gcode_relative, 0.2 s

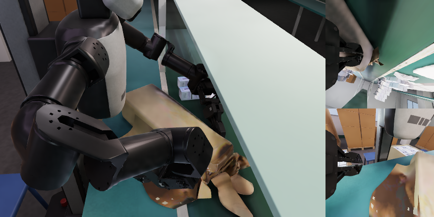R 121 -292 194, -59 50 -63, 63 -21 -75, 3. L 487 -47 83, 14 -81 -57, 32 -50 80, 3. Camera 181 -809 818, 6 81 -58, 100 -7 0

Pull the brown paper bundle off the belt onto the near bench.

T1 G91 G1 X0.0 Y0.0 Z0.0 A0.0 B0.0 C0.0 S3.4
T2 G91 G1 X-2.5 Y-2.0 Z0.2 A0.3 B-0.1 C-0.5 S3.3
